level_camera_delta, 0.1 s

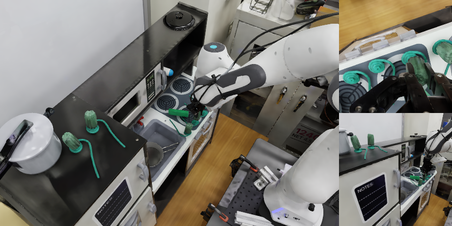R 120 884 639, -6 100 -5, -80 -8 -59, 20. Camera 964, 0 81 59, 100 0 0

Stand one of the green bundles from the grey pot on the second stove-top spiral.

R494502502499499502480
